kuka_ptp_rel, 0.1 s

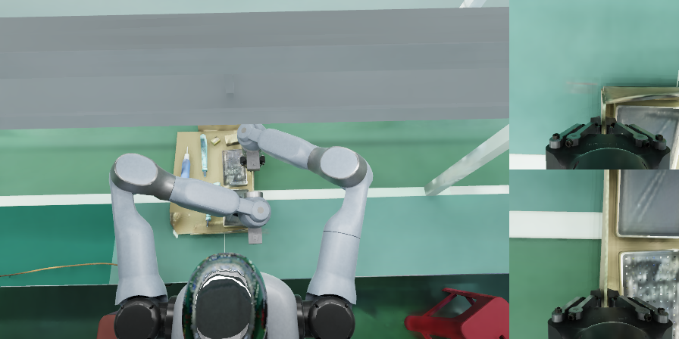R joints -142 -77 87 72 -3 35 -54, 535 -38 22, 0 1 -100, -3 100 1, 10. L joints 144 79 -94 -111 9 16 67, 334 -42 26, 18 1 -98, -3 100 0, 7. Camera 19 -48 1285, 38 0 -92, -1 -100 -1

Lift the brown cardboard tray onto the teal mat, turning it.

R: PTP_REL {A1 -0.02, A2 -0.01, A3 -0.01, A4 -0.07, A5 0.00, A6 0.07, A7 -0.01}
R: GRIP(19.7)
L: PTP_REL {A1 -0.01, A2 -0.18, A3 -0.06, A4 -0.11, A5 0.05, A6 0.04, A7 -0.20}
L: GRIP(20.2)
